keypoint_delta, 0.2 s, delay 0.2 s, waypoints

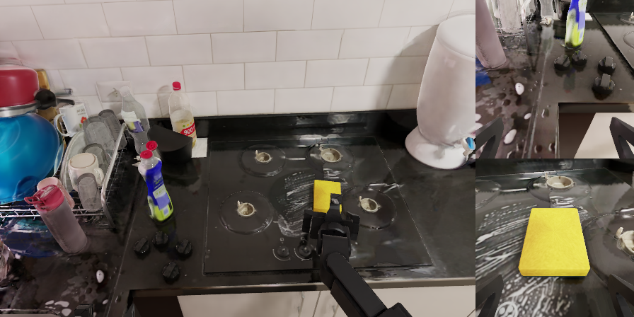R 233 816 618, 16 40 90, 99 0 -17, 96. L -301 767 329, -3 34 94, 100 0 3, 99. Camera 854, -2 69 72, 100 3 0

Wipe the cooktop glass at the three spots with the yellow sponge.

R501507509495501500504501500 L500500500499500500499499501
